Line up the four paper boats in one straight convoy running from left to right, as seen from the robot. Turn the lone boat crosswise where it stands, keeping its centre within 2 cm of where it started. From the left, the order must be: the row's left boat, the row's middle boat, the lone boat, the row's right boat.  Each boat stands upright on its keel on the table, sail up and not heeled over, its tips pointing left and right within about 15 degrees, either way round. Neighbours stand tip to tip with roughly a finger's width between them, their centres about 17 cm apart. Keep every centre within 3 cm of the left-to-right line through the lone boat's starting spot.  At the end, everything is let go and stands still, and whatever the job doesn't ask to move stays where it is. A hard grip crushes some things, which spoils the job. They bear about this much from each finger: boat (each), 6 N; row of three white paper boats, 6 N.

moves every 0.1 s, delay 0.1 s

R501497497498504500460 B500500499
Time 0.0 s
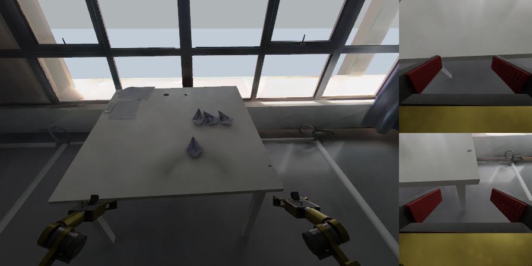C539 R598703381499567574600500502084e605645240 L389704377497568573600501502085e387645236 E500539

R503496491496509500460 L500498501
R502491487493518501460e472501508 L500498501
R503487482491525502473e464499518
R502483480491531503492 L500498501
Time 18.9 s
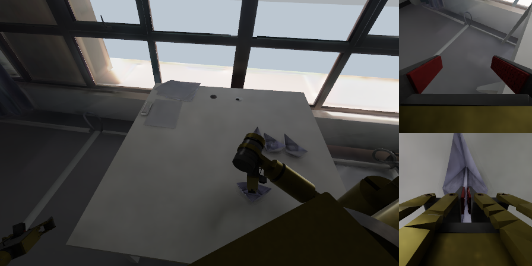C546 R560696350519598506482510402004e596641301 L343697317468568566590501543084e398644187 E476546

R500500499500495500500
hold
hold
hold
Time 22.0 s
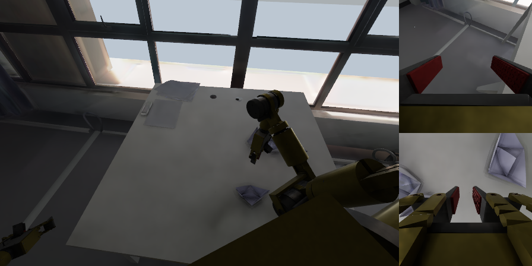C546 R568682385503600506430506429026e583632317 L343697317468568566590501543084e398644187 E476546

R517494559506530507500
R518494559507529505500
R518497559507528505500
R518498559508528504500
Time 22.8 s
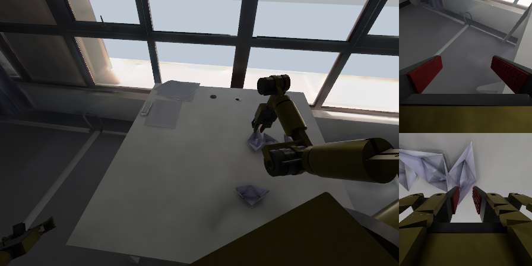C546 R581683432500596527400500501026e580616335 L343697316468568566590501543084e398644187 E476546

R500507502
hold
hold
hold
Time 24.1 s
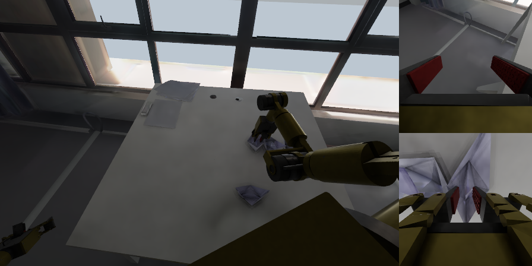C546 R584701430499596526401496511026e583620331 L343697317468568566590501543084e398644187 E476546

R500501500500501500495
hold
hold
hold
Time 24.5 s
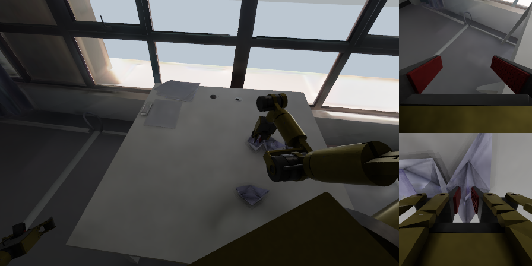C546 R584702430499596526401496512020e583620331 L343697317468568566590501543084e398644187 E476546

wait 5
R500501500500500500489
R500501500500500500489
R500500499500500500493
hold
hold
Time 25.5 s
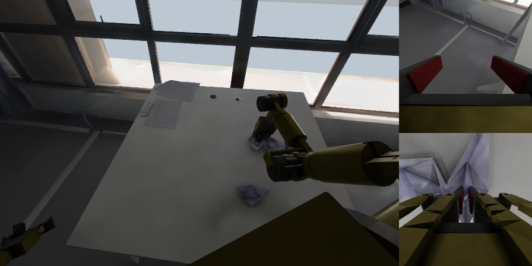C546 R584702430499596527401496512009e583620331 L343697317468568566590501543084e398644187 E476546

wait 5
R500493500
R500487500
R500485501
R499485501
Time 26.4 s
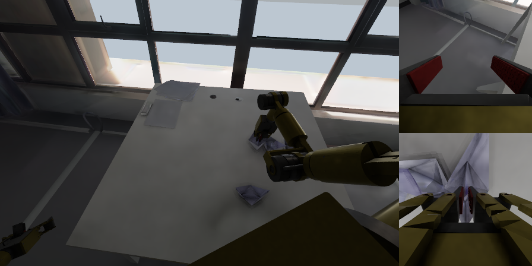C546 R585698430500596526401496512009e583620331 L343697317468568566590501543084e398644187 E476546

R499491501
R500498500
hold
hold
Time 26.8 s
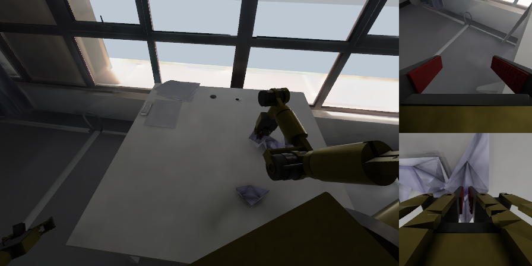C546 R585696430500596527401496512009e582620332 L343697317468568566590501543084e398644187 E476546

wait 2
R494500497500497500500
R489500494500495500500
R478501486500490500500
R467500479500485500500
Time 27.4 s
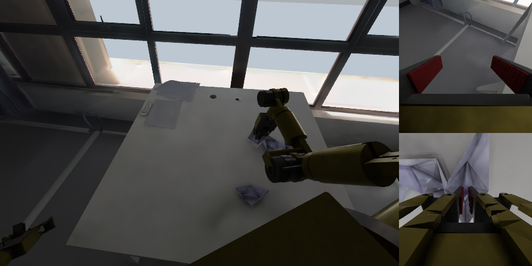C546 R581695428498596527400497506009e581621330 L343697317468568566590501543084e398644187 E476546

R458500474500482500500
R454501470500480500500
R452502469500479501500
R452502470500479501500
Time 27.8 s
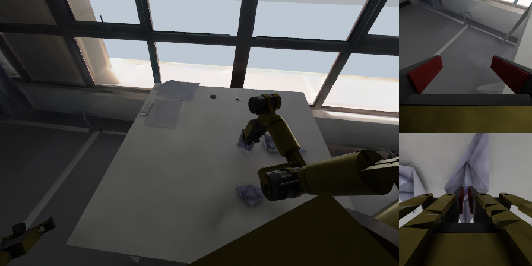C546 R563695417491596525403497477009e576627321 L343697316468568566590501543084e398644187 E476546

R452501470500479500500
R452501470500479500500
R452501470500479500500
R453501470500479500500
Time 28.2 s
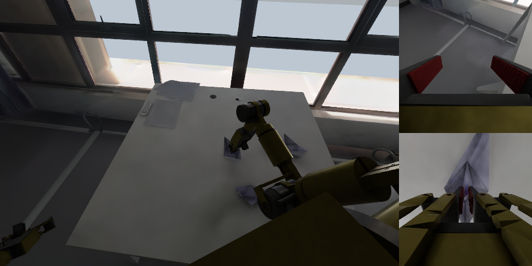C546 R543696404484596521416497446009e572631314 L343697316468568566590501543084e398644187 E476546

R452500470500479500500
R452500470500480500500e500503497
R452500470500480500500e502501501
R454501471500479500500
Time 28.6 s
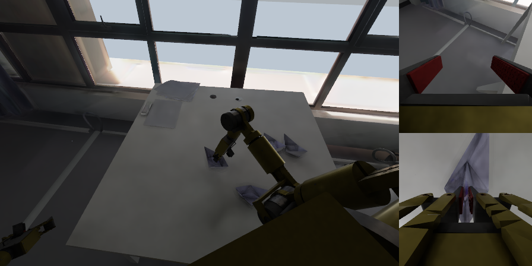C546 R518696389477596514440497420009e568632311 L343697316468568566590501543084e398644187 E476546

R453501471500479500500
R453500470500479500500
R453500470500479500500e494493511
R453500471500480500500e494491515
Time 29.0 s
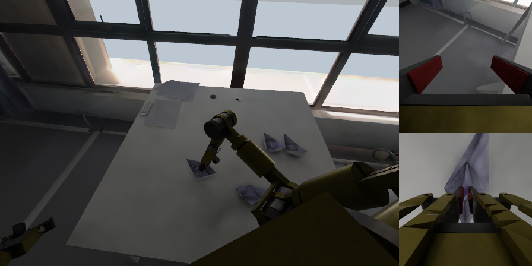C546 R497696375474596505470497405009e564630312 L343697317468568566590501543084e398644187 E476546

R456502473500480499500
R457504474500481500500
R468508480500486500500
R480512487500492500500e499492513
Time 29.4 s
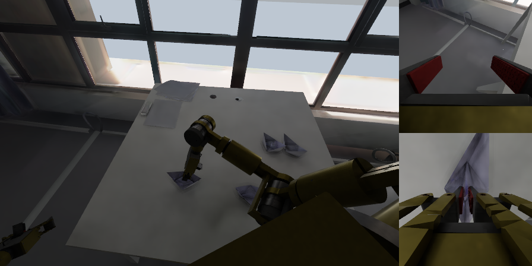C546 R482698366474597499493497400009e560627316 L343697316468568566590501543084e398644187 E476546

R490510493500496500500e507494515
R500507500
R500503501500500500517
R500501500500500500517
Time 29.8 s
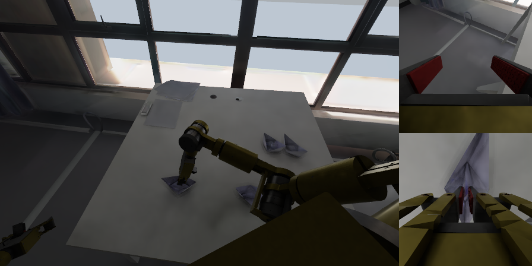C546 R478701363474597497499497400014e560625320 L343697316468568566590501543084e398644187 E476546

R500500500500500500513
hold
hold
hold
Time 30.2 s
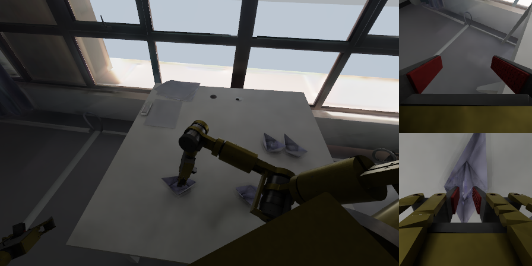C546 R478701363474597497499497400025e561625320 L343697316468568566590501543084e398644187 E476546

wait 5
R502494500
R504487500
R510476503
R516466505500502500500e515496515
R532469514500505500500e526499515
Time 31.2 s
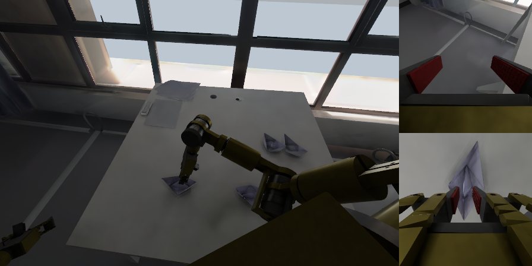C546 R481694363474597497499497400025e563625321 L343697316468568566590501543084e398644187 E476546

R547475523501507500500
R554484528501509500500
R558493528500510500500
R559497529500510500500
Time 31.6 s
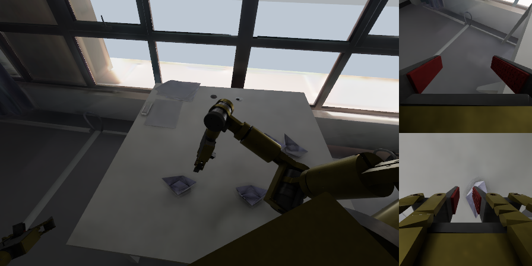C546 R504683375474596501485497401025e577626325 L343697316468568566590501543084e398644187 E476546

R559498529501510500500
R560498530501511499500e526504496
R560498529500511499500e522502497
R558497528500511500500
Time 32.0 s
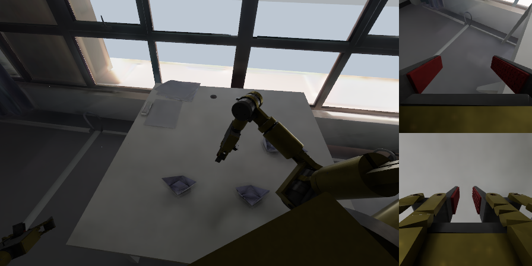C546 R530682387475597506470498405025e591627325 L343697317468568566590501543084e398644187 E476546

R559497529501510500500
R559497529501510500500
R560498529500511499500
R560498529500511499500
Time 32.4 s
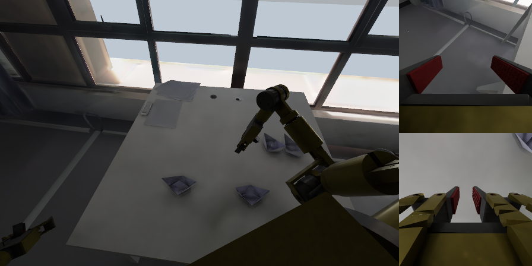C546 R556681399476597510455498411025e601625326 L343697317468568566590501543084e398644187 E476546

R559497529501510500500e516492505
R559497529501510500500e514491506
R558497528500511500500
R560498528500511499500
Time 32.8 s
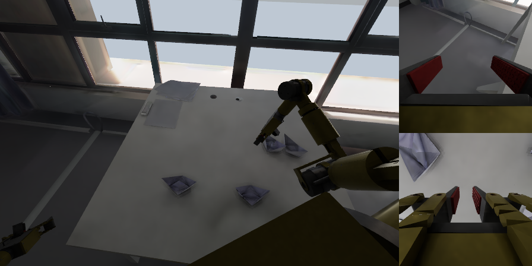C546 R581680412478597514442499419025e610620329 L343697316468568566590501543084e398644187 E476546

R559500528500510499500
R549506524500508500500
R541511519501507500500
R525514510500505500500
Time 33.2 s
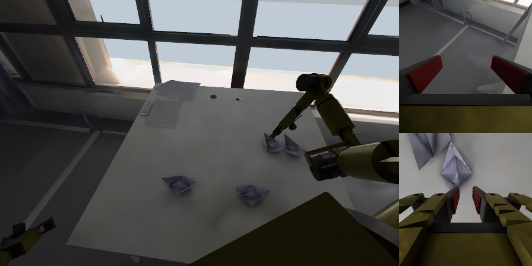C546 R601682422481597517433500426025e616614333 L343697316468568566590501543084e398644187 E476546

R510514503e497500502
R503508501
hold
hold
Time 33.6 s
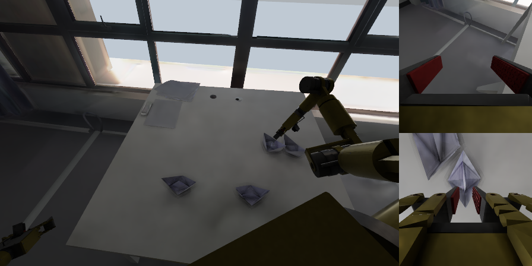C546 R606686424481597518430499428025e616614333 L343697316468568566590501543084e398644187 E476546

hold
R498505501502500498500
R497509502503500497500
R494521503504500496500
R493530505506499494500
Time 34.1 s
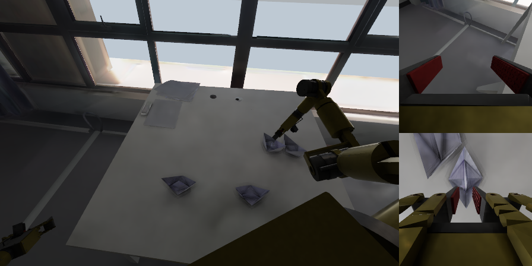C546 R605690426485596523430506428025e615616331 L343697316468568566590501543084e398644187 E476546

R496530502503499496500
R499526500
R501517500
R501511500
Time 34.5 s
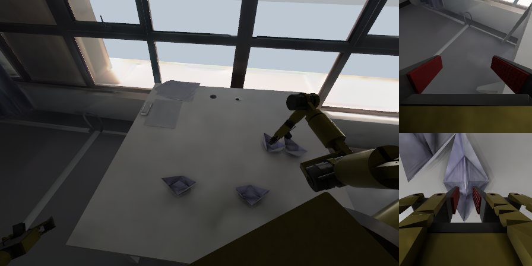C546 R604701426488596525431510428025e613620328 L343697316468568566590501543084e398644187 E476546

R500505500
hold
hold
hold
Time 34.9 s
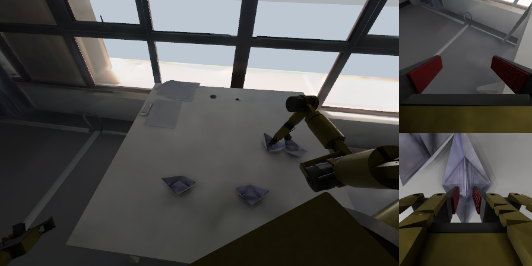C546 R604702426488596525431510428025e613620328 L343697316468568566590501543084e398644187 E476546

hold
R500500500501500500482
R500501500501500500482
R500501500500500500489
hold
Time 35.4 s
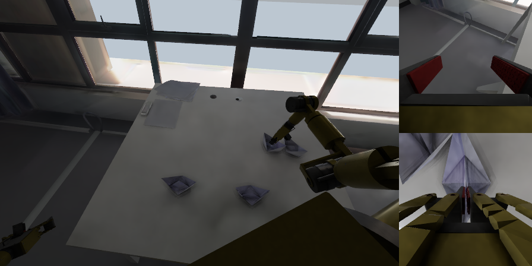C546 R604702426488596526431511428004e613621328 L343697316468568566590501543084e398644187 E476546

hold
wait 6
R500493500
R500487500
R500485500
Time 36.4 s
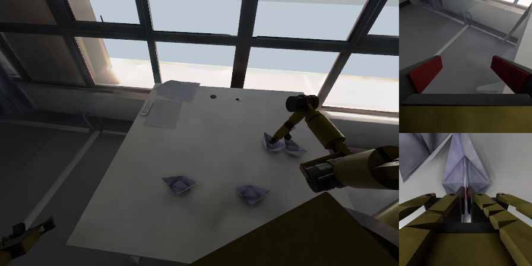C546 R603700426488596526432511428004e613620328 L343697316468568566590501543084e398644187 E476546

R500484500
R500491501
R500498501
hold
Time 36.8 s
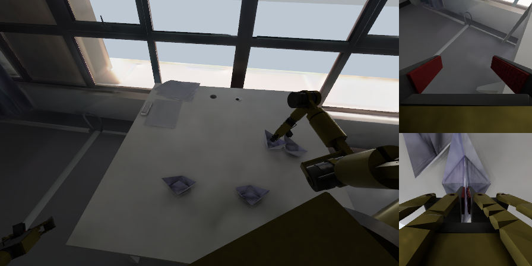C546 R603696426488596526432511428004e613620328 L343697316468568566590501543084e398644187 E476546

hold
R496500497
R491500493500498500500
R480500485500495500500
R471500477500494500500
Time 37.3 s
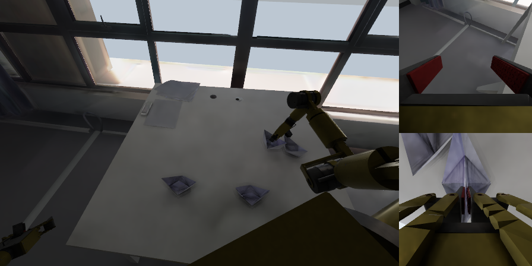C546 R599695423487596526434511426004e612623325 L343697317468568566590501543084e398644187 E476546

R463501471500493500500
R458500467500492500500
R456501465500491501500
R457501466500491501500
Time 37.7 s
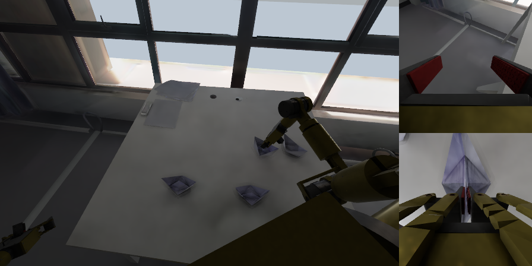C546 R584695412485596524442511419004e608629318 L343697316468568566590501543084e398644187 E476546

R456501465500491500500e479516479
R457501466500491500500e477515480
R455500466500491501500
R456501465500492500500
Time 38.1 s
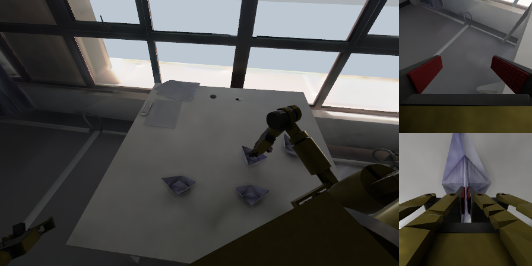C546 R563695395481596522455511411004e600636308 L343697316468568566590501543084e398644187 E476546

R456501465500492500500
R456501465499491501500
R457500466499491501500
R457500466500491500500e473507480
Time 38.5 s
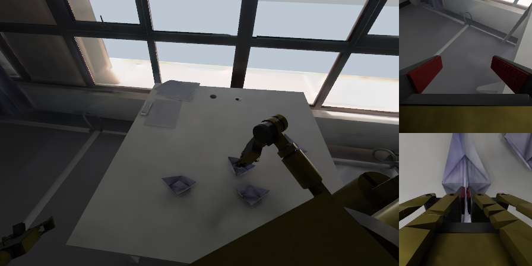C546 R547696382479596519465511407004e594640301 L343697316468568566590501543084e398644187 E476546

R456500465500491500500e472507479
R455500465500491501500
R457502466500491501500
R460504468500492500500
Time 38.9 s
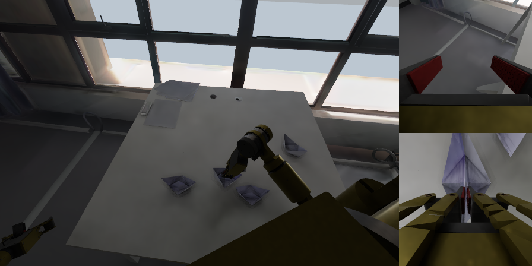C546 R527696365476596516480511403004e585642294 L343697316468568566590501543084e398644187 E476546

R470508476500494500500
R479512483500496500500
R491511491
R498508497e511500505
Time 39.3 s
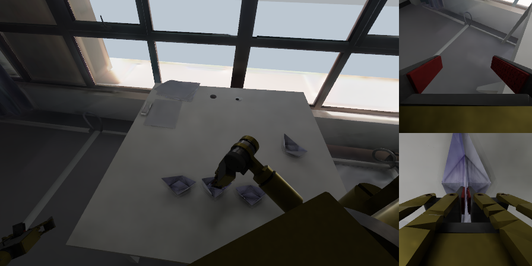C546 R517700357476596515487512402004e582643290 L343697316468568566590501543084e398644187 E476546

R500504499500500500522e511500507
R502501500500500500522
R500500500500500500516
hold
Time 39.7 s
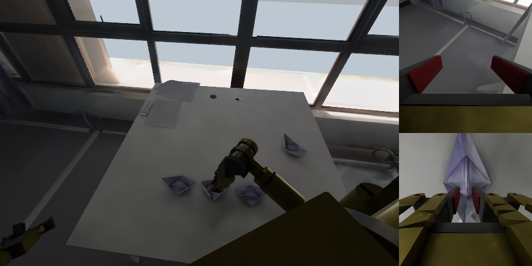C546 R517701357476596515486511402025e584643291 L343697316468568566590501543084e398644187 E476546

hold
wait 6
R502493499
R503486498
R509475501500501500500
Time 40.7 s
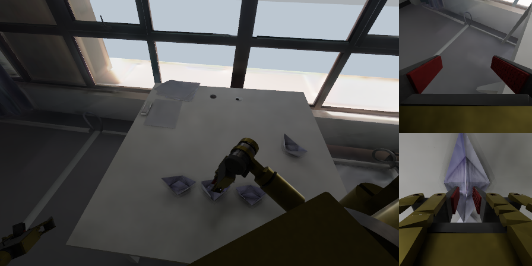C546 R518699357476596514486511402025e584643292 L343697316468568566590501543084e398644187 E476546

R515466503499502501500
R529469516499505501500
R542476527500509501500
R553485532500512502500
